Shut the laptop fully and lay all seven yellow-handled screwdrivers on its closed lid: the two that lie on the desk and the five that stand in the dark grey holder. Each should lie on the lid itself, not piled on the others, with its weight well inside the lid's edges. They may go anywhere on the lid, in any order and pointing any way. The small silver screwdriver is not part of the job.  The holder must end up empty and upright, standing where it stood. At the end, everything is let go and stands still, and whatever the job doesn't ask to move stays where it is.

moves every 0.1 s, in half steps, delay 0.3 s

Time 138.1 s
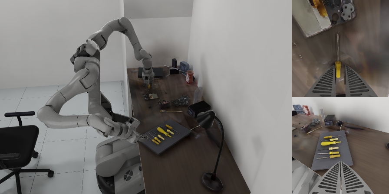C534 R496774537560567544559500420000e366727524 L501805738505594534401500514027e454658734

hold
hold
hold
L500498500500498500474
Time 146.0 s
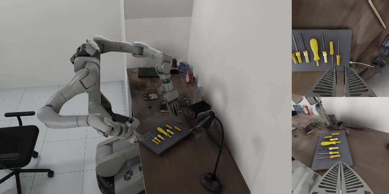C534 R496774537560567544559500420000e366727524 L545777597527592471575499566023e482682686

L496500497
hold
hold
hold
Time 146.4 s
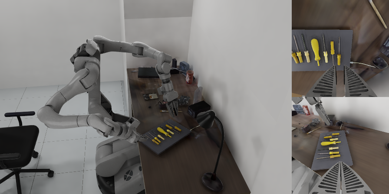C534 R496774537560567544559500420000e366727524 L544777597526592471575500566023e482682686

hold
hold
hold
hold
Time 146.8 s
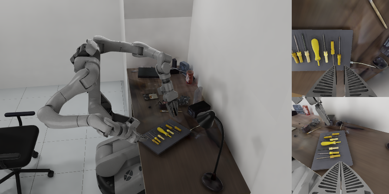C534 R496774537560567544559500420000e366727524 L544777596526592471575500566023e482682686

hold
hold
hold
hold
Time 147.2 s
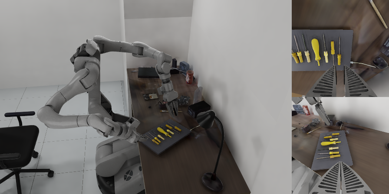C534 R496774537560567544559500420000e366727524 L544777596526592470575500566023e482682686

hold
hold
hold
hold
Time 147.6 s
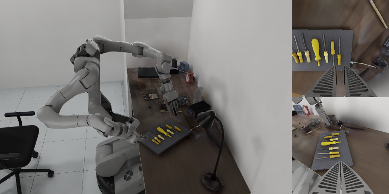C534 R496774537560567544559500420000e366727524 L544777596526592470575500566023e482682686

done
